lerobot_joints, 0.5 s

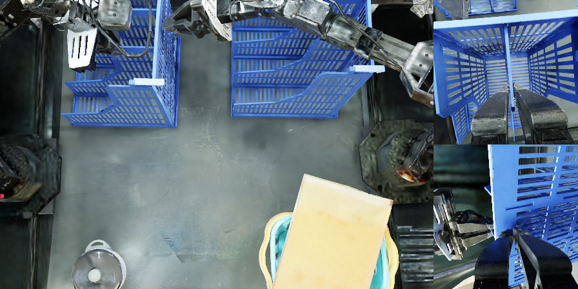R joints -37 10 3 74 31 7, 242 69 292, 5 94 -34, -3 -34 -94, 0. L joints 45 -12 8 -21 74 51, 201 164 284, -2 -47 -88, -100 7 -2, 2. Camera -156 -14 1044, 21 0 -98, -4 -100 0
{"right_j1.pos": -36.7, "right_j2.pos": 10.2, "right_j3.pos": 2.8, "right_j4.pos": 74.4, "right_j5.pos": 31.2, "right_j6.pos": 7.0, "right_grip.pos": 0, "left_j1.pos": 44.7, "left_j2.pos": -12.0, "left_j3.pos": 8.3, "left_j4.pos": -21.3, "left_j5.pos": 74.4, "left_j6.pos": 50.8, "left_grip.pos": 3}

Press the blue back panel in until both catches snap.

{"right_j1.pos": -37.4, "right_j2.pos": 9.3, "right_j3.pos": 3.9, "right_j4.pos": 74.9, "right_j5.pos": 32.0, "right_j6.pos": 6.2, "right_grip.pos": 0, "left_j1.pos": 45.2, "left_j2.pos": -12.2, "left_j3.pos": 7.2, "left_j4.pos": -21.3, "left_j5.pos": 76.0, "left_j6.pos": 50.9, "left_grip.pos": 46}
